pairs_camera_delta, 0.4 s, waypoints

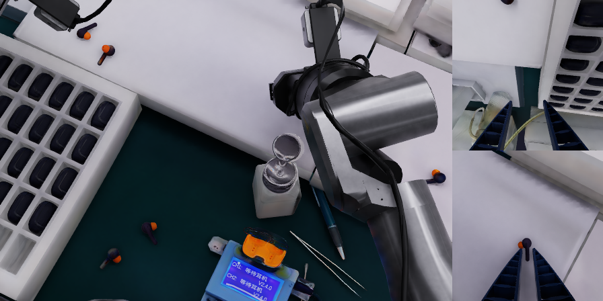R 114 -96 878, -10 -25 96, 99 -15 6, 15. L -328 -218 864, -31 7 95, -40 89 -19, 45. Camera 861, 0 -33 -95

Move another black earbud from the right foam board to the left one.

R: position x=+25 y=+1 z=-67 rotation rx=-3.2 ry=+7.9 rz=-13.6 grip=+1 | L: position x=+98 y=+24 z=-7 rotation rx=+2.4 ry=+17.1 rz=-11.2 grip=+1
